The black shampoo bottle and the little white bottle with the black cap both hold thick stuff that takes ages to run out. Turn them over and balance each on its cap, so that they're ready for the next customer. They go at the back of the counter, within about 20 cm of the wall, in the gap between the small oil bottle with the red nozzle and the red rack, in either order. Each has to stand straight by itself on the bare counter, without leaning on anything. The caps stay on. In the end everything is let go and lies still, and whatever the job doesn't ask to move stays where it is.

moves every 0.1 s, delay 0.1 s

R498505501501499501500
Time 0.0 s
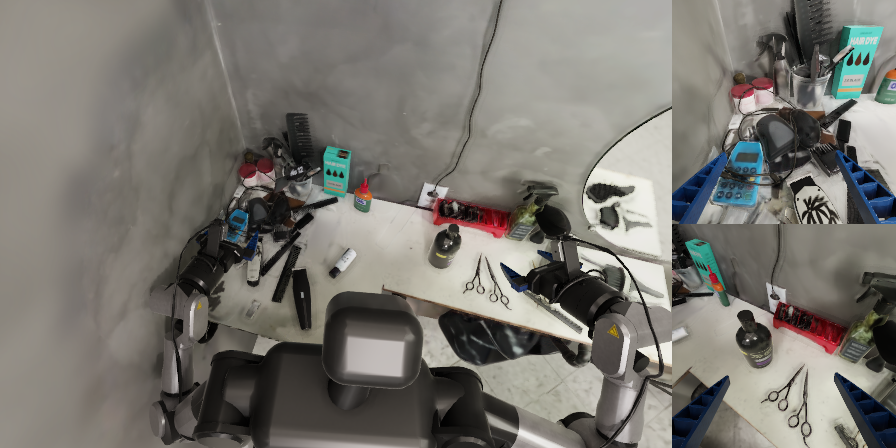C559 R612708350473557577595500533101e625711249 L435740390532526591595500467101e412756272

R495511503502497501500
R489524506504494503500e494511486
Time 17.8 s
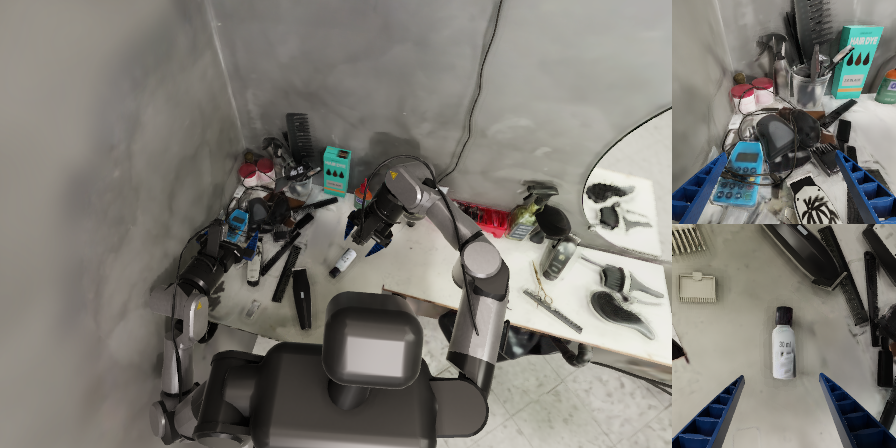C559 R517749377461590479422479559072e575687334 L435740390532526591595500467101e412756272

R495508496e499497500
R498503498e498495500
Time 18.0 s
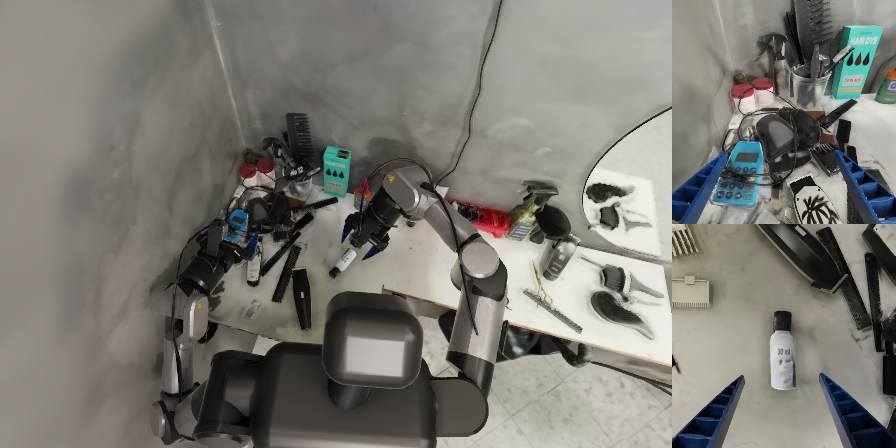C559 R515751376459588478423479560072e575688334 L435740390532526591595500467101e412756272

R502500501
hold
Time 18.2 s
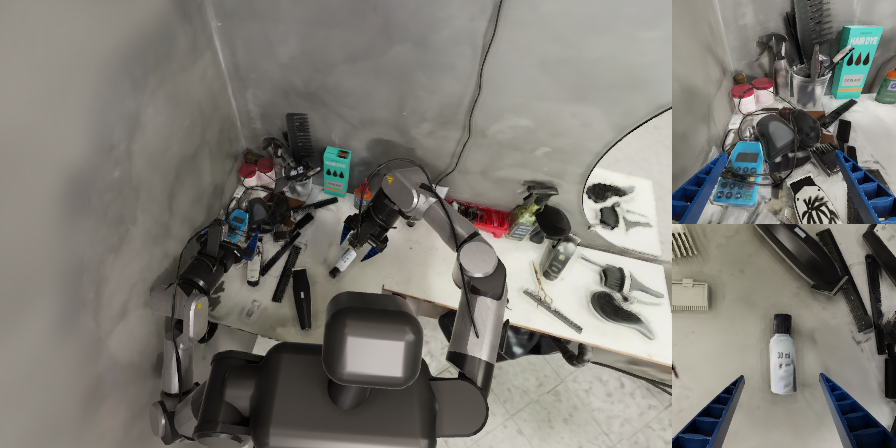C559 R514752376459588478423479560072e575687334 L435740390532526591595500467101e412756272

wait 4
R499505501500500500494
R499511501500500500494
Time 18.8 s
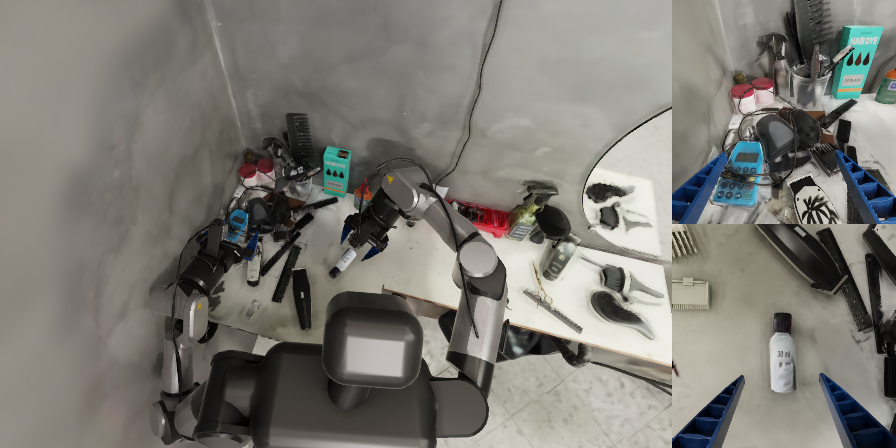C559 R515752376459589478423479560071e574687334 L435740390532526591595500467101e412756272

R497522502500500500489
R496530503499500500491
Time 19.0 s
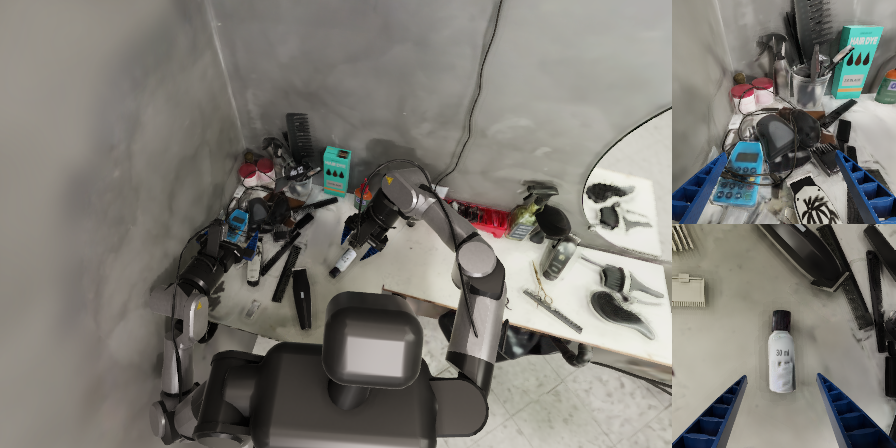C559 R514754377459589479423479560065e574689334 L435740390532526591595500467101e412756272

R496531502499500500491
R496527502499501500495
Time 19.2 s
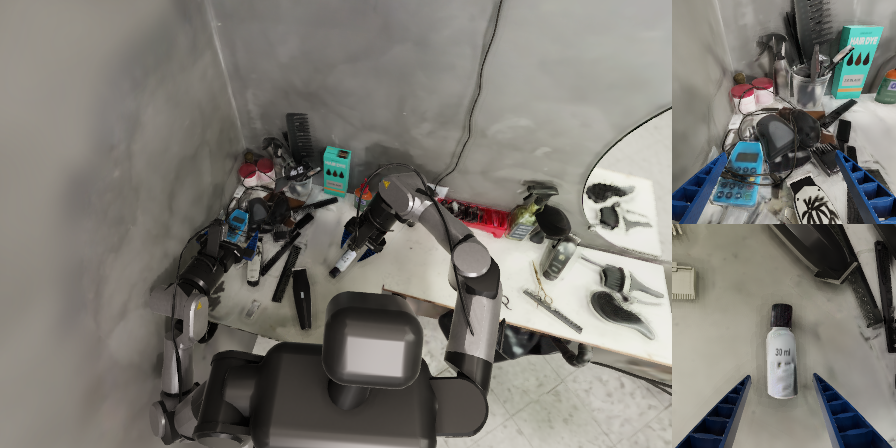C559 R514760378459589478423479560058e573691335 L435740390532526591595500467101e412756272

R497518500e494504501
R498511499e495499501
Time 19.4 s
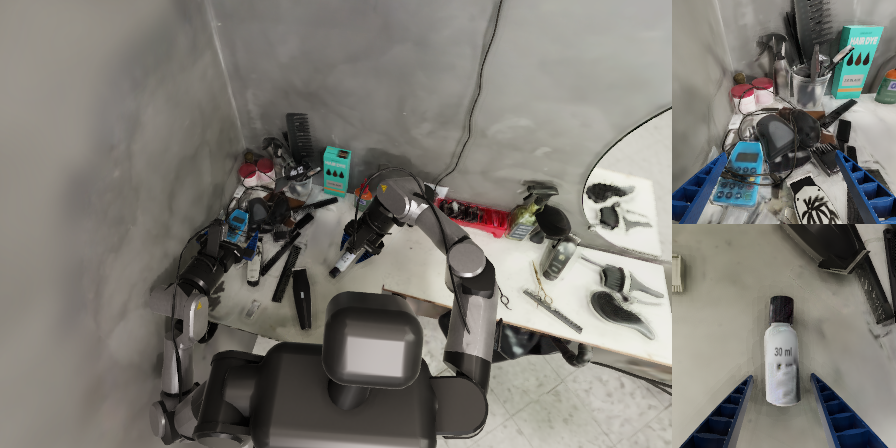C559 R513764378459588478423479560055e571693335 L435740390532526591595500467101e412756272

R501504501500500499460
R499501500500500500460
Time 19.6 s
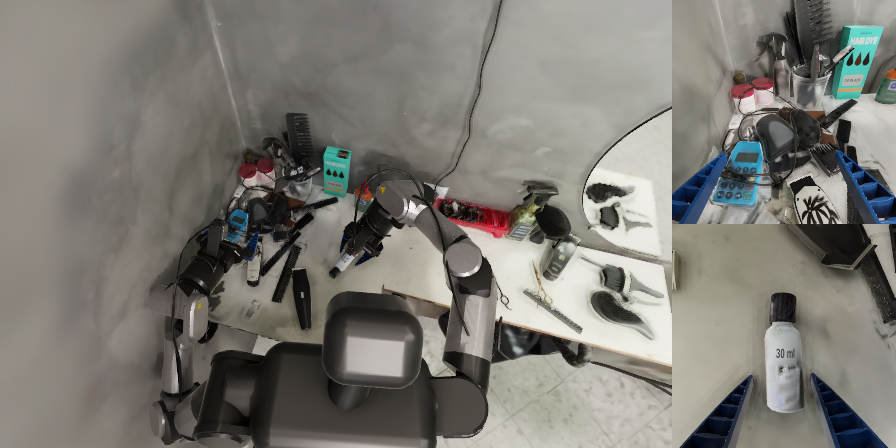C559 R513766378459589478423480561048e571693335 L435740390532526591595500467101e412756272

R498500499500500501460
R499500499500500500467
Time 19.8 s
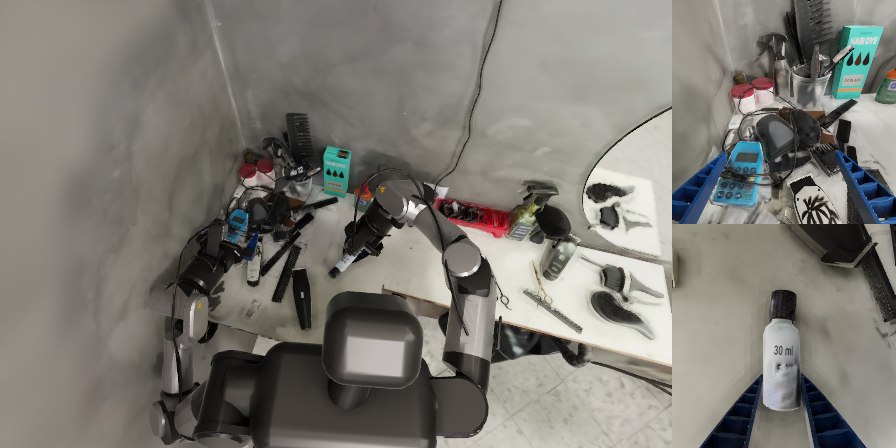C559 R513766378459589478423479560034e570693335 L435740390532526591595500467101e412756272

R500500500500500500467
R500500500500500500467
